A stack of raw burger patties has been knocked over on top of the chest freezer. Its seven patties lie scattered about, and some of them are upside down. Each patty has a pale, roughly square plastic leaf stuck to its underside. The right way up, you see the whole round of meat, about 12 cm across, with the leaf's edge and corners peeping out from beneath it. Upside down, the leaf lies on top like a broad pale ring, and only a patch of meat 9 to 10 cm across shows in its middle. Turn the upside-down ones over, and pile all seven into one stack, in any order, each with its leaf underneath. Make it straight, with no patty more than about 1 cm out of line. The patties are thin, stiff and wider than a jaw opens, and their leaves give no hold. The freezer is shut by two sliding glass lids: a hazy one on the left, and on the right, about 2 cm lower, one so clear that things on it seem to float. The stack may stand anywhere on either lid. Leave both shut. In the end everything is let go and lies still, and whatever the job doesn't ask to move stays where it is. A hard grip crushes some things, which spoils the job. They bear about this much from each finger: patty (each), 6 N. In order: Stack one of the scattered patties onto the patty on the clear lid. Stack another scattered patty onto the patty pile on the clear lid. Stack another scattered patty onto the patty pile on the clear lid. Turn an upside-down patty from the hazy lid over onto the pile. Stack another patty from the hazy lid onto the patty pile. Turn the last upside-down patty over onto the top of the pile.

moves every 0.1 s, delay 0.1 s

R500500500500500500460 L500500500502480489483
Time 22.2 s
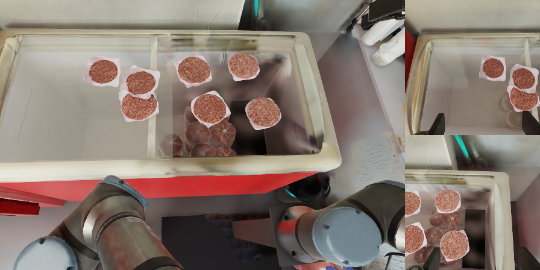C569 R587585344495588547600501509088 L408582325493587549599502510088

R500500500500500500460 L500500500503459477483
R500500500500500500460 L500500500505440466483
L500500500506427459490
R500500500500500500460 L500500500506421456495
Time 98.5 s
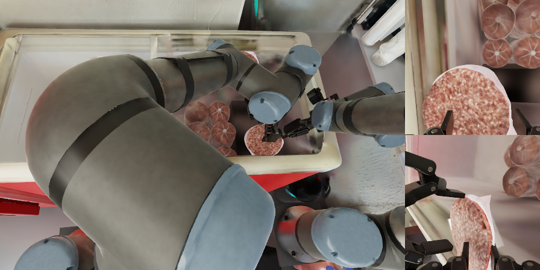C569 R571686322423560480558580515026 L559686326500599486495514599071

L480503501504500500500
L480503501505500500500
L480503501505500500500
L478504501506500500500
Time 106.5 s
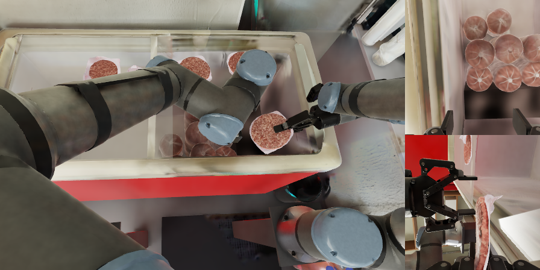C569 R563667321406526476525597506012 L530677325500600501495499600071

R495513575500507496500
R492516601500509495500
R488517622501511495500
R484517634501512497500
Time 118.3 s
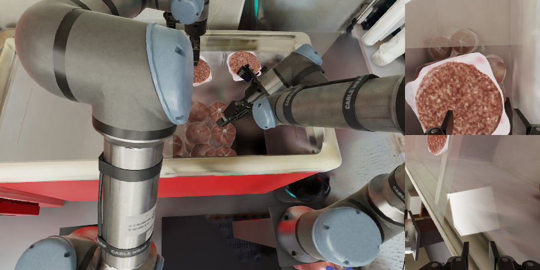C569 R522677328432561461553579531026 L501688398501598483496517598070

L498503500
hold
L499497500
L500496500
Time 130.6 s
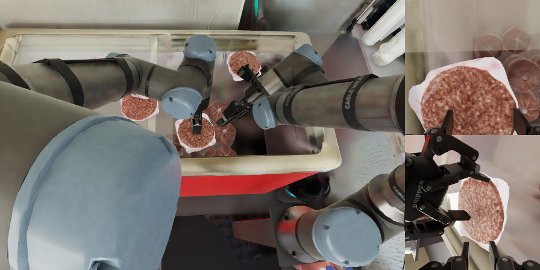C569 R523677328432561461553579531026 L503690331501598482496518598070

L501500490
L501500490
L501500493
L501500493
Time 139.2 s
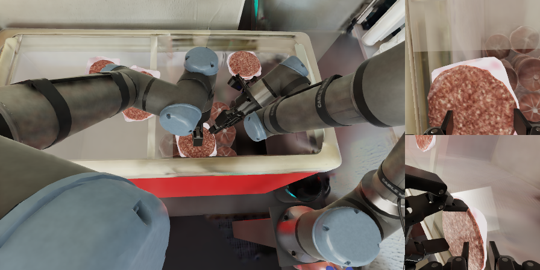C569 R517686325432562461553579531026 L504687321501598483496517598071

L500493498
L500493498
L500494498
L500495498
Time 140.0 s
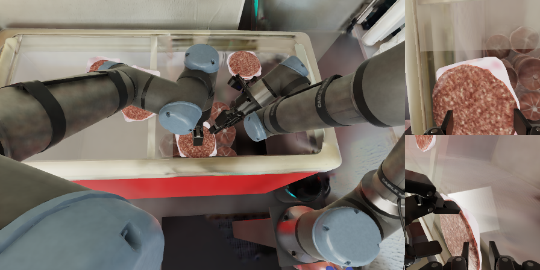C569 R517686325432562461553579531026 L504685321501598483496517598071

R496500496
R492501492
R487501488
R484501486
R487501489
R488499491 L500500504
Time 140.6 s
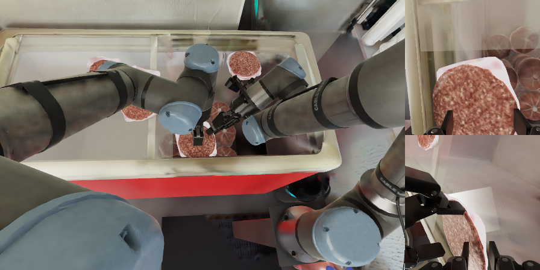C569 R514686323432562461553579531026 L504685321501598483496517598071

R490498492498500501500 L500500509
R493498494 L494501509501499500500
R495499495 L488503508503499500500
R497500497 L481504506504499500500
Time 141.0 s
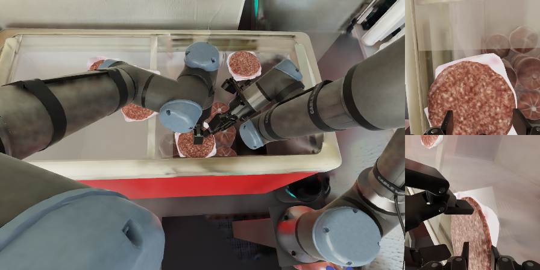C569 R512686322431561460553579531026 L504685322501599483495517598071

R499500498 L477505503505500501500
L476504502505500501500
L475504501505500501500
L480504501504500500500
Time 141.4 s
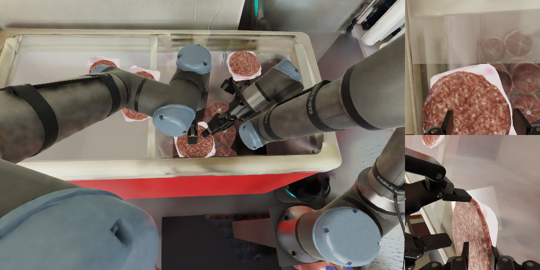C569 R511685321431560460552580530026 L499686323501599487495513599071

L480504501504500500500
L479504500505500500500
L477504500506500500500
L476505500506500501500
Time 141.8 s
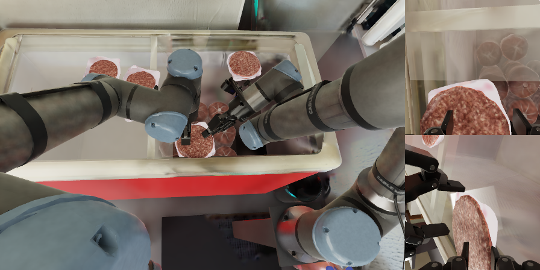C569 R511686321431560460552580530026 L494687323501600491495509599071

L475505500506500501500
L480504500505500501500
L480505500506500501500
L480507500506500501500
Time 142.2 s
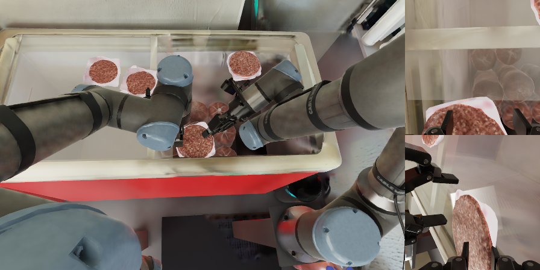C569 R512686321431560460552580530026 L489688322500600495495505600071

L479509500507500500500
L481511500506500500500
L484513500504500500500
R495500499 L488510500
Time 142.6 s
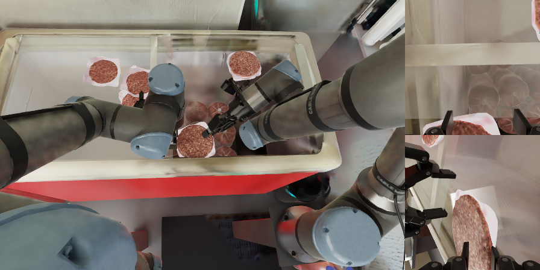C569 R512686321431560460552580530026 L484690322500600501495499600071

R490500498 L492508500
R486500498 L495506500
R485500497 L497504500
R485500497 L498502500
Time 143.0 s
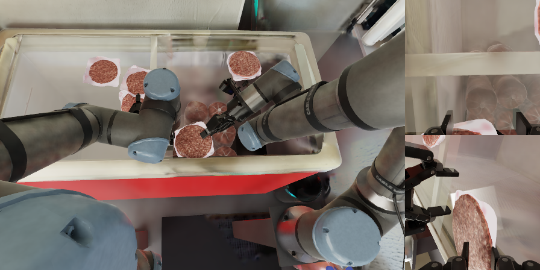C569 R509686320431560460552580530026 L483692322500600502495498600071

R488500498 L498502500
R490498498499500503500
R491496498497500505500
R492493497496500507500
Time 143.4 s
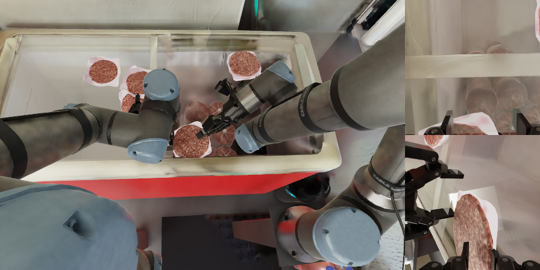C569 R507685320430559460552580529026 L482692322500600502495498600071

R492493497496500508500
R493494497496500508500
R493494497497500507500
R493495497497500506500
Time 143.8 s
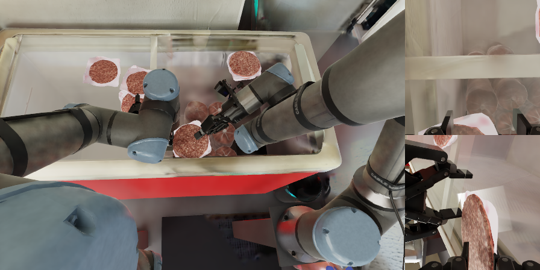C569 R505684319427554457546584527026 L482692322500600502495498600071

R494496498497500506500
R494496498497500505500
R495497498497501505500
R496497499498501504500
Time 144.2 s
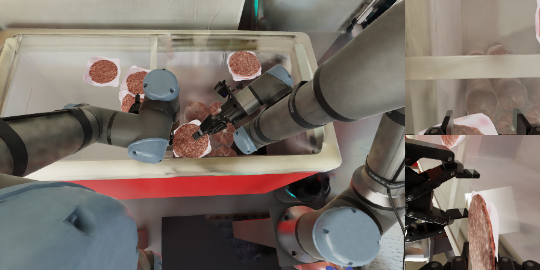C569 R503683318424549456542587524026 L482692322500600502495498600071

R497498499498501503500
R497498499
R497499499499500502500
R497499498
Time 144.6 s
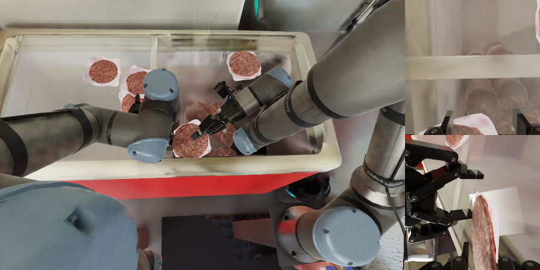C569 R502683318423547456541588523026 L482692322500600502495498600071

R496499498499500502500
R496499498
R496498498499500503500
R496498498499500503500
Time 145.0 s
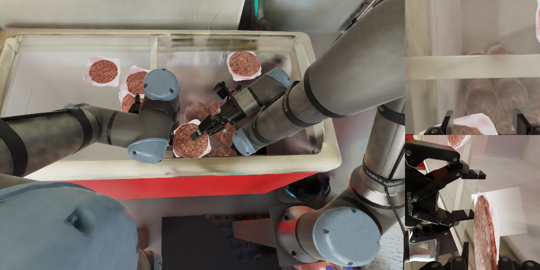C569 R502682317423545456539589522026 L482692322500600501495499600071

R496498498498500503500
R496499498
R497499499
R497499499
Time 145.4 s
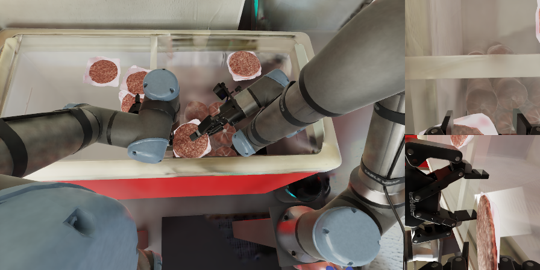C569 R501682317422543455537590521026 L482692322500600502495498600071

R498499500
hold
hold
hold
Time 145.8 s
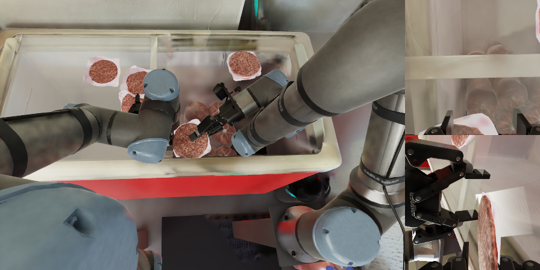C569 R500682317422543455537590521026 L482692322500600502495498600071

R499500500500500501485
R500500500500500501485
R500500500500500500485
hold
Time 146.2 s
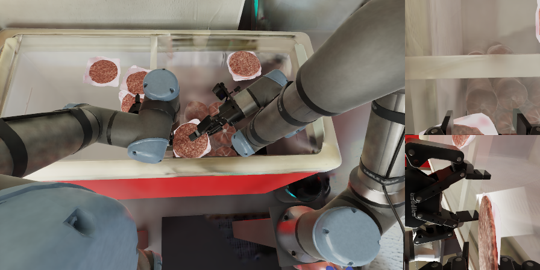C569 R500682317421542455537591521012 L482692322500600502495498600071

hold
hold
hold
hold
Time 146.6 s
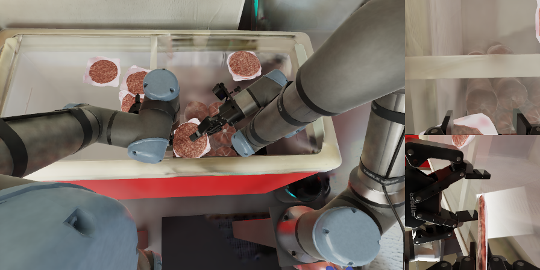C569 R500682317421542455537591521011 L482692322500600502495498600071

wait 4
R500495500499500503500 L494494500
R500490500497500506500 L488489500
R503477502495500509500 L480477499
R507468504494500511500 L473467498
R510459506493500511500 L469460497
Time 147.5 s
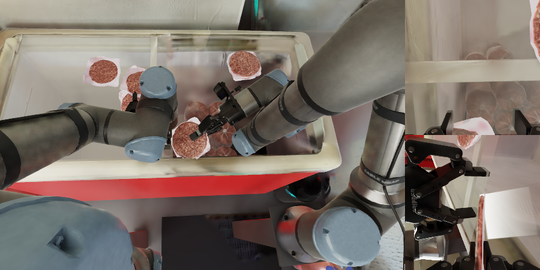C569 R501679317420537454533593518011 L479688323500600502495498600071

R511453507493500512500 L467455497
R509463506495500509500 L474465497
R506474504496500507500 L482475498
R504485503498500504500 L490486499
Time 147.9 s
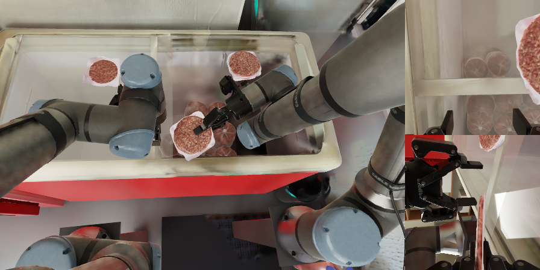C569 R503669318417528452524596514011 L472679322500600502495498600071

R502492502 L495493499
R501496501 L498497499
R500498501 L499498500
hold
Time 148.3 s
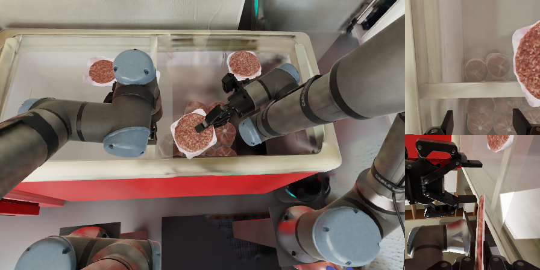C569 R504667318416526452523597513011 L471677322500600502495498600071

hold
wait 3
R502502512500502500500
R509504543500508500500
R523508587500515499500
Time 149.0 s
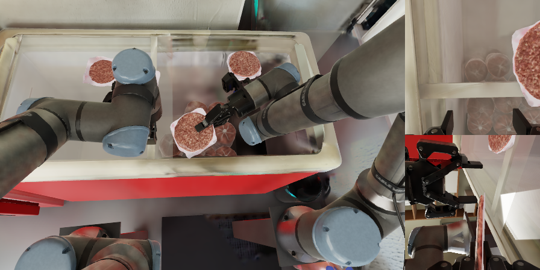C569 R504667320416526453522597513011 L471677322500600502495498600071

R545512633500524499500
R542511617500521499500
R566512640500525499500
R554509604500519499500
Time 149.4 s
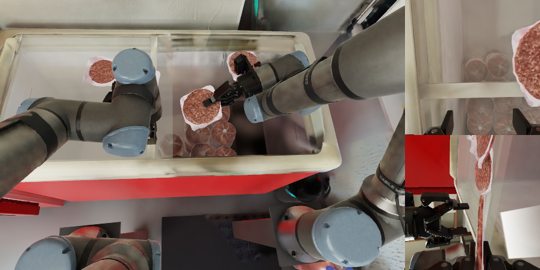C569 R512669348409526468525596509011 L471677322500600502495498600071

R579510621500523499500
R564508590500517499500
R585509601500520499500
R593509598500520499500
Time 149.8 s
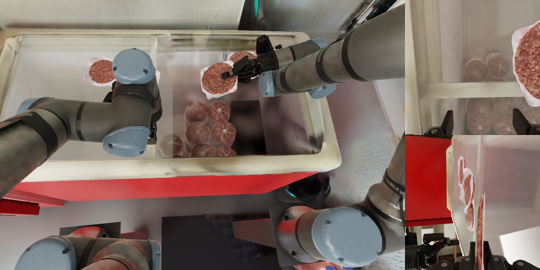C569 R529671374405527484527596505011 L471677322500600502495498600071

R577507576500516499500
R566506560500513499500
R544504537500509500500
R527503521500505500500
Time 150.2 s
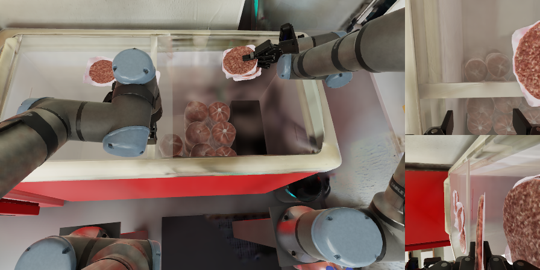C569 R547673392404528496528596501011 L471677322500600502495498600071

R514502511
R507501505
R503501502
hold
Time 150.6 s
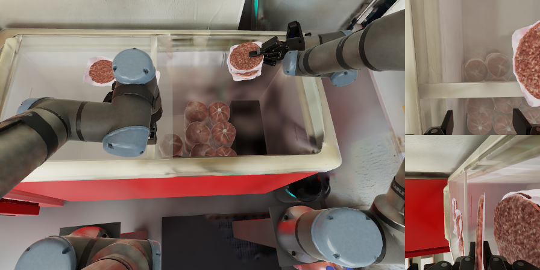C569 R550673395404528499528596501011 L471677322500600502495498600070

hold
hold
hold
hold
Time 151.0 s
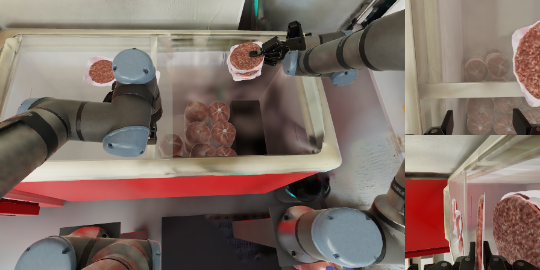C569 R551674395404528499528596501011 L471677322500600502495498600070

R499505500500500498500
R499514500500500495500
R499519500500500493500
R499517500500500494500
R499512499500500495500
R499507499
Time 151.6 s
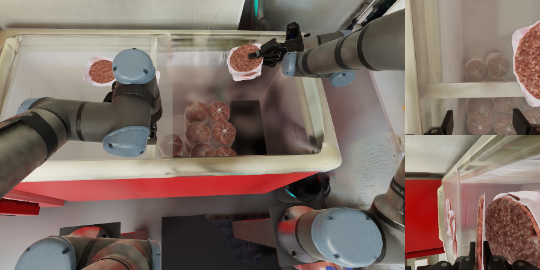C569 R551677395405532499532595501011 L471677322500600502495498600070

R499504499
R499502499
hold
hold
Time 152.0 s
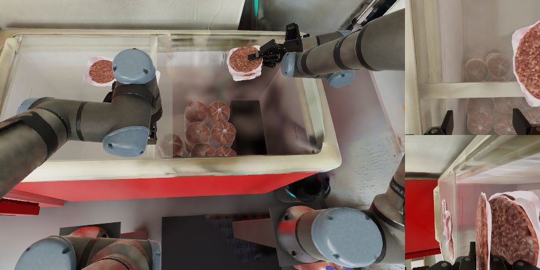C569 R551678395406534499534594501011 L471677322500600502495498600071

R498497499499500500515
R497493500500500500515
R498499500500500492515
R500505500500500484514
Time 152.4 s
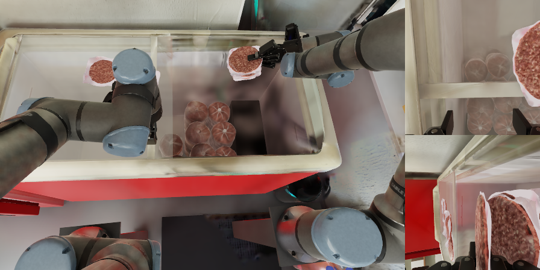C569 R550678395406534499534594500025 L471677322500600502495498600071

R507507501501500481500
R514506501501500481500
R519504501501500483500
R523502501500500485500
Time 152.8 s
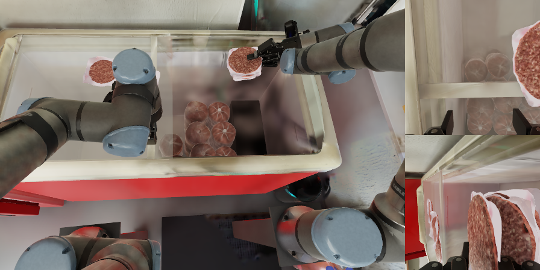C569 R552680395412548499548588501026 L471677322500600502495498600071

R524501501500500487500
R521500501500500490500
R522499501501500491500
R523499501501500492500
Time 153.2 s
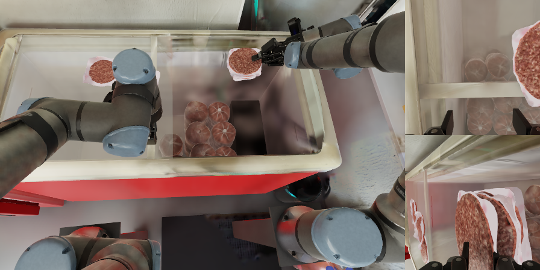C569 R557680395418557498557582500026 L471677322500600502495498600071

R524499501501500492500
R521498502501500494500
R522492502500500495500
R522485502500500495500
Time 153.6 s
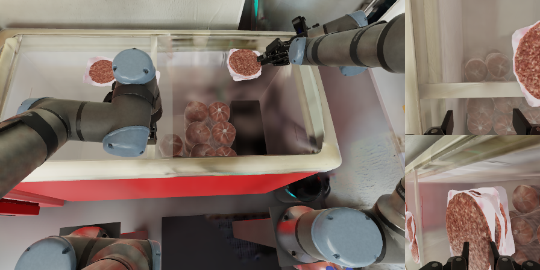C569 R562680395422562499562578501026 L471677322500600502495498600071

R522464502500500495500
R521445502501500494500
R516433501501500495500
R511426501501500496500
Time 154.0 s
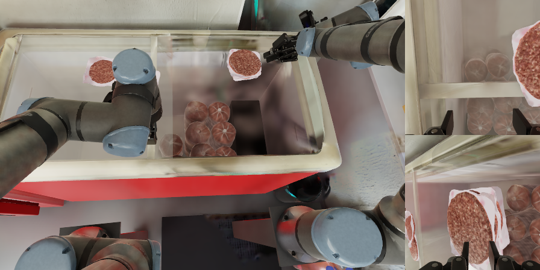C569 R567672395425566499566576500026 L471677322500600502495498600070

R507442500
R504460500
R503476500
R502487500
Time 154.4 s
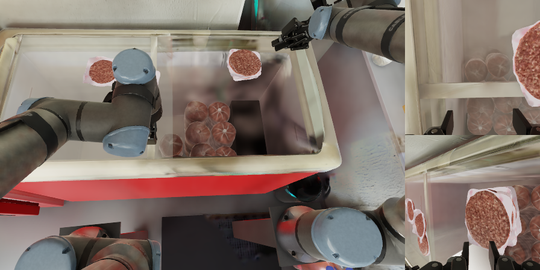C569 R568659395426567499567574501026 L471677322500600502495498600070

R501493501
R501496501
R501497501
R501498501
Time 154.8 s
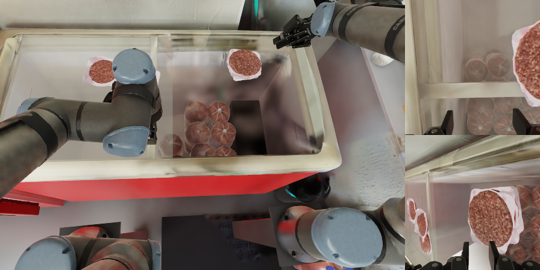C569 R568657395426567499567574501026 L471677322500600502495498600070

hold
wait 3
R492503500
R473510501500498501500
R444520501500495502500
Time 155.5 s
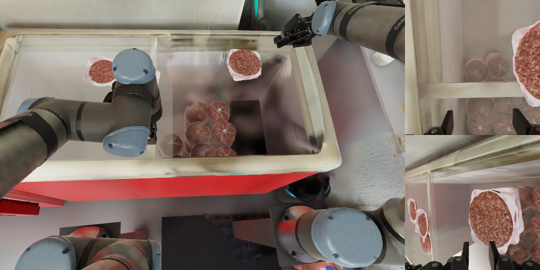C569 R567657396426567499567574502026 L471677322500600502495498600070

R409531496500491503500
R376541488500488505500
R395534487500490504500
R377539474499488505500
